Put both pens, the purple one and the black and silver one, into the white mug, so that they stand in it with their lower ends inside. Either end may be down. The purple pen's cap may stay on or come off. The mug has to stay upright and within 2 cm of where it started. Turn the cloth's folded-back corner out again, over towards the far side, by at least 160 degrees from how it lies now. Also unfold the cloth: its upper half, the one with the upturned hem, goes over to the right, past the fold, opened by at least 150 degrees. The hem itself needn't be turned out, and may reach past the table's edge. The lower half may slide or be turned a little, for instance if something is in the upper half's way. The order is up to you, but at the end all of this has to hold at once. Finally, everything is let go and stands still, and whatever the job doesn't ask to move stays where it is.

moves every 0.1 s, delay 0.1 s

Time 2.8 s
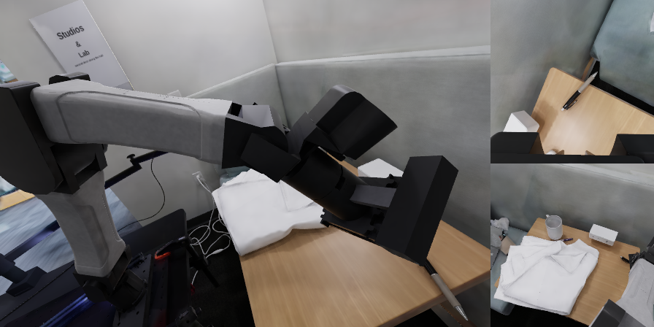C528 R531575310555584496430543442025

R517539488511516509500
R518540488512517509500
R514533491510513507500
R510534491510514507500
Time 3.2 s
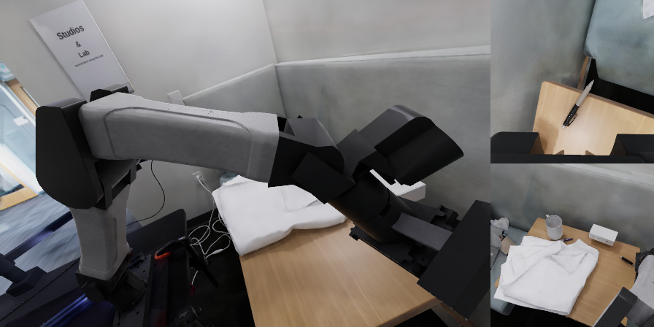C528 R540584305549587495419543460025

R510532492510514508500
R511531493510514507500
R508532494510514507500
R504531495510514508500
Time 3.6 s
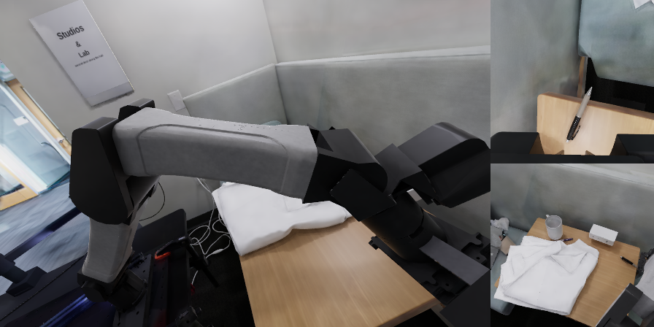C528 R545588303546589496414543473025

R503529496509513508500
R502527497508511507500
R499524498507508505500
R498525499507508506500
